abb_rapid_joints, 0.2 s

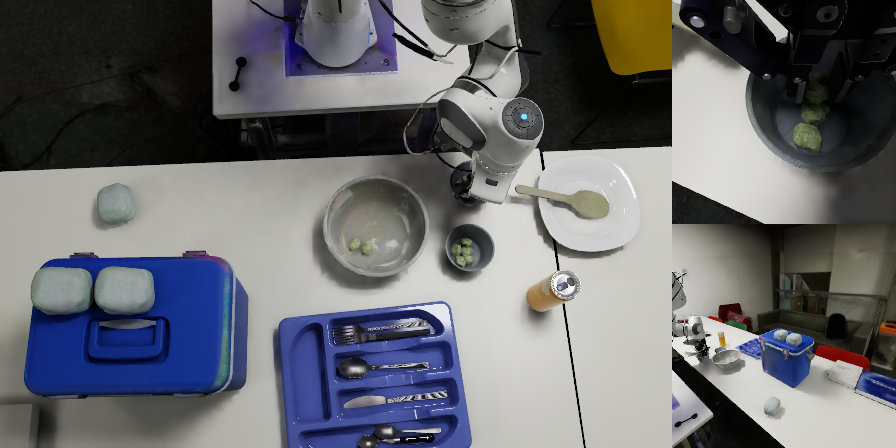R joints 26 20 11 -142 -13 162 22, 364 293 40, 0 0 -100, 45 -89 0, 24. Camera 789 0 1248, -28 0 -96, 1 100 -1
MoveAbsJ [25.9,20.2,10.7,-142.2,-13.2,162.0,22.2], vmax, fine, tool0;
g_MoveTo 24.2;

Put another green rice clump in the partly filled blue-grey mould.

MoveAbsJ [26.2,20.8,10.5,-141.9,-13.4,162.3,22.6], vmax, fine, tool0;
g_MoveTo 28.8;
